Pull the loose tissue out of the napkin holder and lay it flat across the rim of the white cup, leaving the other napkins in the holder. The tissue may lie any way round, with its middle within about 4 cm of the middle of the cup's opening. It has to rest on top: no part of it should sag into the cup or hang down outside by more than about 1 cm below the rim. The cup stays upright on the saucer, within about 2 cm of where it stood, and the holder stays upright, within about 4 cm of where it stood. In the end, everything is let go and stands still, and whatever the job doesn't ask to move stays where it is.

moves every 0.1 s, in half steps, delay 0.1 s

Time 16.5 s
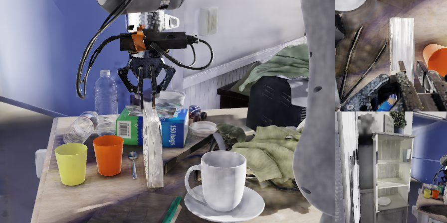C518 R487585509502600497401502490023e533481406

R498522499507494505500
R498516499507494505500
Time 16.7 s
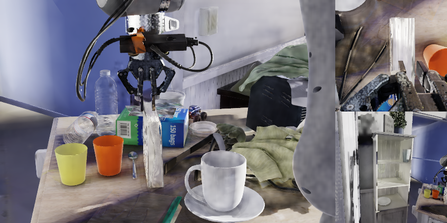C518 R487586509502600497401502490023e533481406

R498510499504494505500
R498508499504494505500
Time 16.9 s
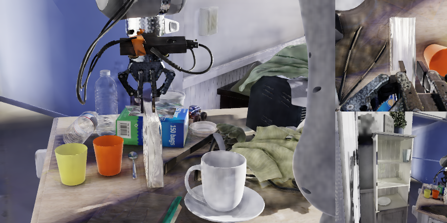C518 R487587509502600498401502490023e533481406

R498506499505494503500
R498506499505492503500
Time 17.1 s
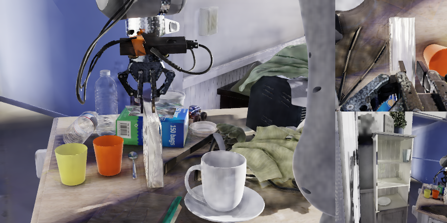C518 R487587509502600498401501490023e533481406

R500506497505494503500
R502504494
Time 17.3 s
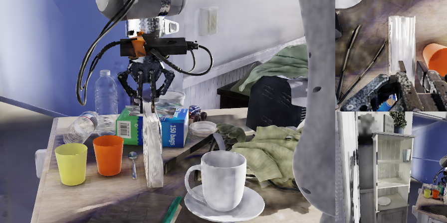C518 R487588509501600499401501488023e533481406

R505500493
R505498493
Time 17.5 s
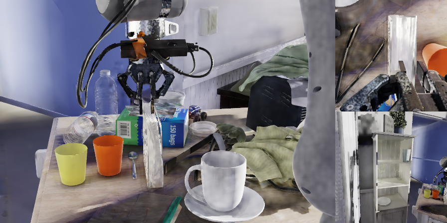C518 R487588509500600500401500487023e533481406

R503498495
hold
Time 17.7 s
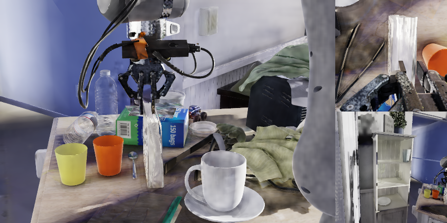C518 R487588509500600500401500487023e534481406

hold
hold
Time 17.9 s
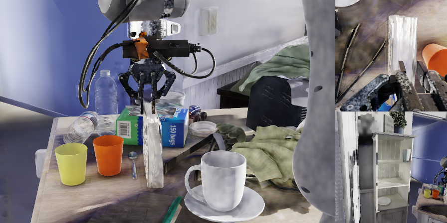C518 R487588509500600500401500487023e534480405

hold
hold
R500500500498500499476
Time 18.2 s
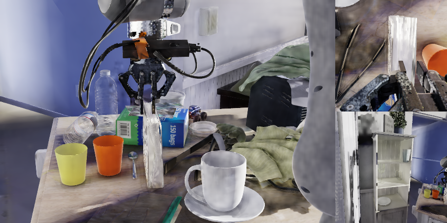C518 R487588509500600500401500487023e534480405

R500500500498500499476
R500500500498500499480
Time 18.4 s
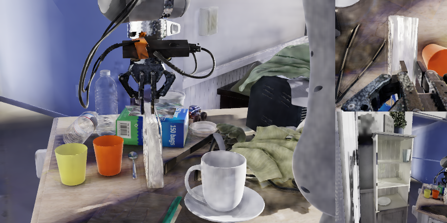C518 R487588509500600500401500487015e534480405

R500500500498500499489
hold
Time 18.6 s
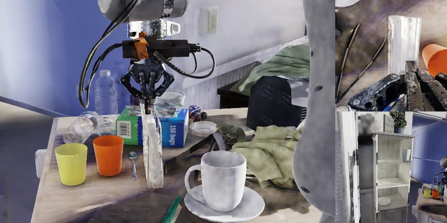C518 R487588509500600500401500487002e534480405

hold
hold
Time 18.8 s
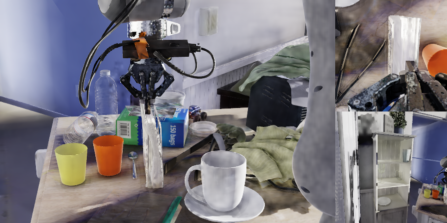C518 R487588509500600500401500487002e534480405

hold
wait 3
R500466500
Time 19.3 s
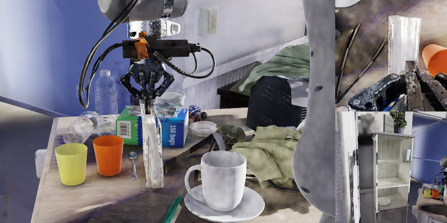C518 R487588509500600500401500487002e534480405

R499434502
R499390504
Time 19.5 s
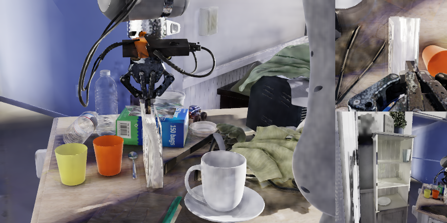C518 R487587508500600499401500487002e534480405

R500354507
R504332508
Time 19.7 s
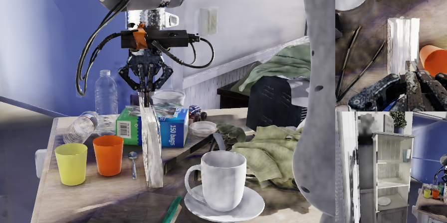C518 R486581508500600498401499486002e535480404

R509324509
R515328506506504499498
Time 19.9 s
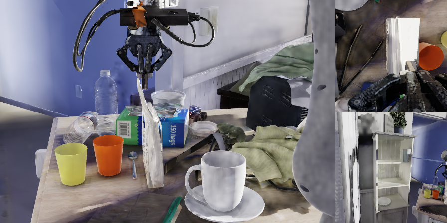C518 R486569508499600497401498485002e537478402

R520334502507506500498
R545360480506510512498
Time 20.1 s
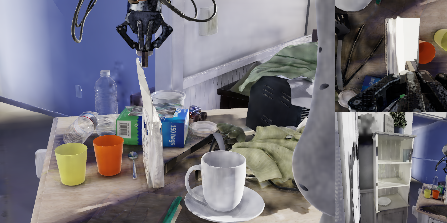C518 R486556507498600497401497485002e539477400

R570384459506516523498
R585424442503518531498
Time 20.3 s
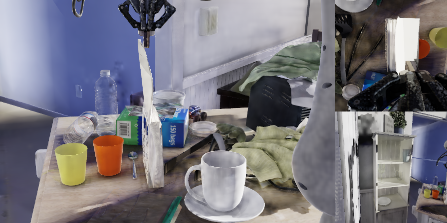C518 R487548506496600498401496485002e541476399

R586458426501518537498
R578486420501516540498
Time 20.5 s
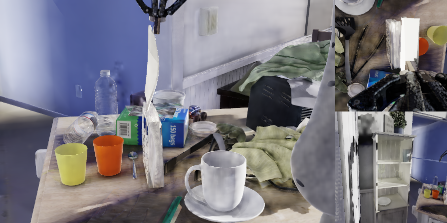C518 R495539503489599499401489490002e548472393

R569508422503514541498
R566522424506514541498
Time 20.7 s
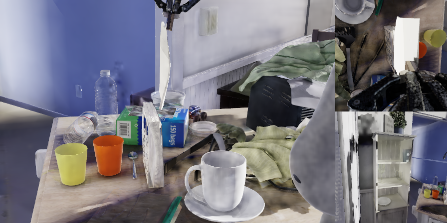C518 R501537498481598498402481494002e555470386

R565528428507514542498
R564536430509514540498
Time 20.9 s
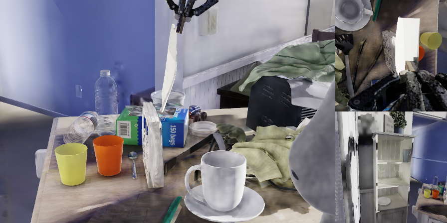C518 R506538493473596498404472498002e561469380

R563540431509514540498
R561544433509514540498
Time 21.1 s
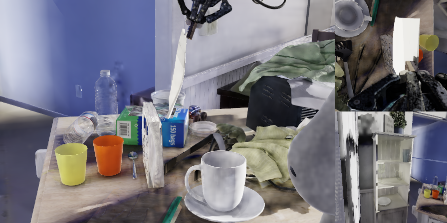C518 R511541488465594498406465500002e567469373

R543532449509512533498
R540538453510512531498
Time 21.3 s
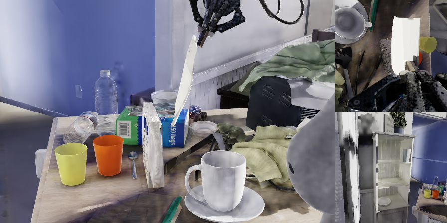C518 R516544484457590499410457503002e572470368

R538542456510512531498
R543550457510514531498
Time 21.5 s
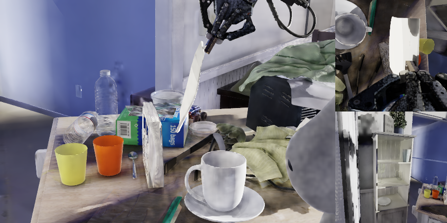C518 R519546480452588500413452504002e576471363

R537542465508512527498
R533540470508512523498
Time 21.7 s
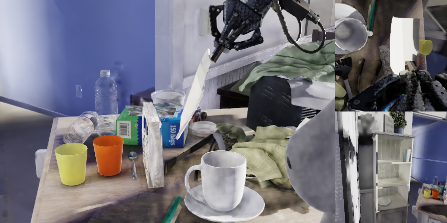C518 R522550477446584501416446506002e579473359

R524534476508510520498
R521532483509510519498
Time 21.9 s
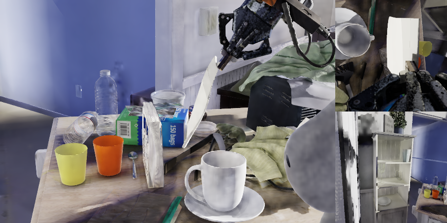C518 R525553474443582502418443507002e582474356

R518530488509510516498
R515524493507510515498
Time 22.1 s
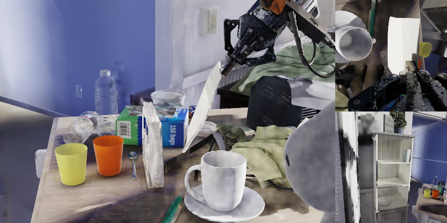C518 R526555472441580503420441508002e583475354

R512520496508510513498
R513516499508508510498
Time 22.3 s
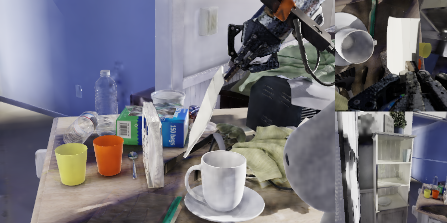C518 R527558471438578503422438509002e585475353

R512514501508508510498
R512514501508508510498
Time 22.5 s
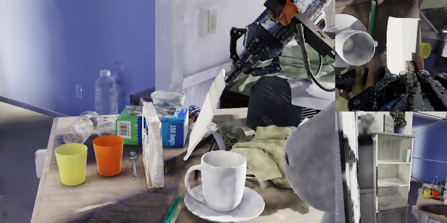C518 R528559470437578504423437509002e585476352

R513514502508510510498
R509512504509510509498
